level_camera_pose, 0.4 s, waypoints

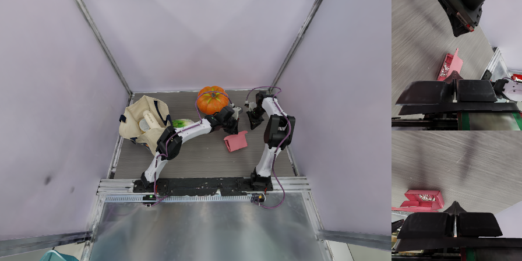R 352 883 527, -12 99 4, 96 11 27, 0. L 230 827 462, 76 61 22, 57 -48 -67, 0. Camera 951, -2 87 50, 100 3 0
R588721382488599504596511527000 L558707366576561522557452433000

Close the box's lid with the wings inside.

L560711357547559566586487451000
